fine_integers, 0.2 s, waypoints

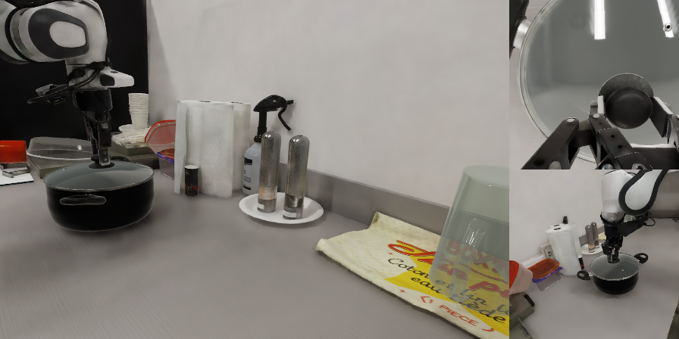R 531 160 144, 6 1 -100, 9 100 2, 45. Camera 264 -620 329, 68 68 -25, 72 -70 5
53062,16017,14390,1426,30833,232,4462

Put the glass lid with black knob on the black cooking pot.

52783,16024,13869,1531,30986,168,467
